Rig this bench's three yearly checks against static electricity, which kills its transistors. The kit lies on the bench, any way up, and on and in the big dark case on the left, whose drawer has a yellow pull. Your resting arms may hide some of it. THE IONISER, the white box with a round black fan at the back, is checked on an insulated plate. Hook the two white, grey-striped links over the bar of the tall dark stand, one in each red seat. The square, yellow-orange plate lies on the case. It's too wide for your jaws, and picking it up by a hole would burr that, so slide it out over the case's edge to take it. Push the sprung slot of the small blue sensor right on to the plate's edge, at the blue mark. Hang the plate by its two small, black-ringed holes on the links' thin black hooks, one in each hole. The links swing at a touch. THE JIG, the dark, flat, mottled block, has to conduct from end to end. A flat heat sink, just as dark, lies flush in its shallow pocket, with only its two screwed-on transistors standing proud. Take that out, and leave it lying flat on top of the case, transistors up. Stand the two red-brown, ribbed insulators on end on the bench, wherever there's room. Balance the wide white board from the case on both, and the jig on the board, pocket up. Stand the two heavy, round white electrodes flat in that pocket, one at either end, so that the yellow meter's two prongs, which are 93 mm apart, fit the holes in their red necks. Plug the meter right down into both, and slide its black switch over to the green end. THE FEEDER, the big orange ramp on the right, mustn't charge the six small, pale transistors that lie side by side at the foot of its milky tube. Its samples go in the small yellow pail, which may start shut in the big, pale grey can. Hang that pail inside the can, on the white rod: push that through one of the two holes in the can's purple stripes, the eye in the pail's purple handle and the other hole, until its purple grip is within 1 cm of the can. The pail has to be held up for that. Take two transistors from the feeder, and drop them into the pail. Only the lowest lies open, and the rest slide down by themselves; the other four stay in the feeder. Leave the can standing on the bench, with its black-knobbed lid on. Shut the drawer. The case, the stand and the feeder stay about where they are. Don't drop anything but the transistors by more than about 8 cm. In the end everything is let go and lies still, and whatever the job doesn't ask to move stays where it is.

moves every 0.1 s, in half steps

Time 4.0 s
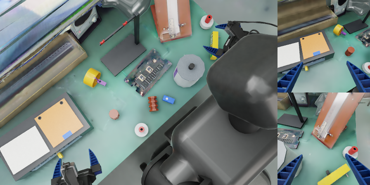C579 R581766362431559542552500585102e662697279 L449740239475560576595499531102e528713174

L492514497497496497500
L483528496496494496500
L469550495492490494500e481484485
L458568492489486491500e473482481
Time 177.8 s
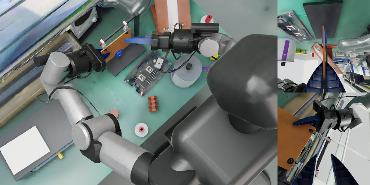C579 R492730343400509502491414450032e628724320 L474760342554568549434499575004e474698258

L497504503
hold
hold
hold
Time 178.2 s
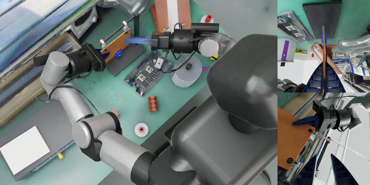C579 R492730343400509502491414450032e628724320 L474761342554568549434499575004e474698259

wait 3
L500500500500500500526
L500500500500500500526
L500500500500500500518
hold
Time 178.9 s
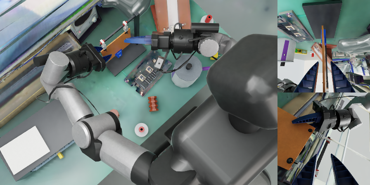C579 R492730343400509502491414450032e628724320 L474761343555568549434499575028e474697259

hold
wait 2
L489488491
L480476483
R515504508504502496500 L468468470
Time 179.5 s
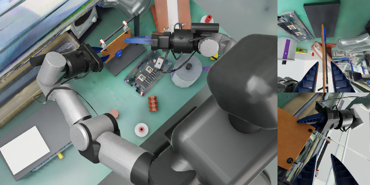C579 R493730343400509503491414449032e629724320 L472757340555568549434499575028e472697256

R530508519506504492500 L464464462498500504500
R560514535510506484500 L466482453496500514500
R582520548514508477500 L475500447494502521500
R596526557519510473514 L486532424492506531534
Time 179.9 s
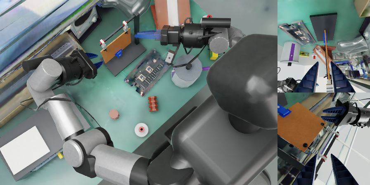C579 R505733351403521508478421443035e636721318 L465754331547575547435493576035e468699244

R601532557520512472514 L490550407490510540534
R604540555520510472508 L504566390485514537521
R604548552517508471500 L513568385482516531500
R603554550517506471500 L523566381482518522500e512522420
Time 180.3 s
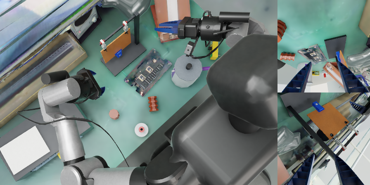C579 R525741362409538519460436434046e649713317 L466766310530589535446486583062e466702225

R602556546517504471500 L531562382479516513500e516520427
R602558546516502470500 L534554393483512505500
R603558548516502470500 L533548399484510500500
R606554548516502470500 L531540414485508498500
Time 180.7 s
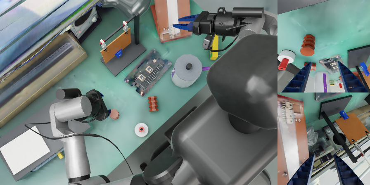C579 R545751372419553526448455428046e659701319 L472776289529593521454494588062e469705212

R608554544516502470500 L527532431486506496500
R606556545516500470500e533432519 L519522452492504497500
R604558542513498470500e527434524 L515516463495504497500
R603566538513496470500 L508508479
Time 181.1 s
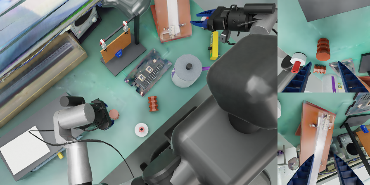C579 R565762382431565532441476423046e665689322 L476779280531594516456500590062e470705208

R601570536512496471500 L503504492
R594572531510496472500 L502502496
R587570530510496475500 L502502496
R571558523507498481500 L502502496
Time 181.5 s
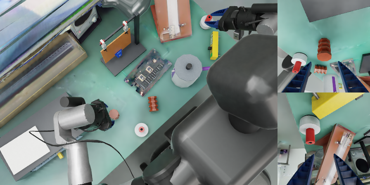C579 R584776389443573536440493420046e666684326 L476780280532594516456500590062e470705207

R555546523507498483500 L502502496
R534528518506498489500 L503502497
R523520511505498493500
R508508506e496494511
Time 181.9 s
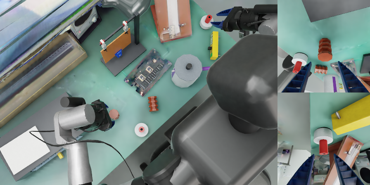C579 R591781392448576539441500420046e665684327 L476780280532594515457500590062e470705207

hold
hold
hold
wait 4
L503512503
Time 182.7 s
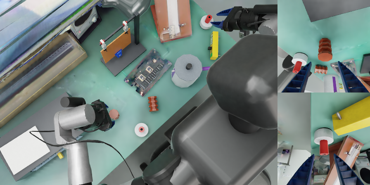C579 R591781392448576538441500419046e665683328 L476780280532594515457500590062e471705208

L507524505
L514538507
L517546507
L517542507
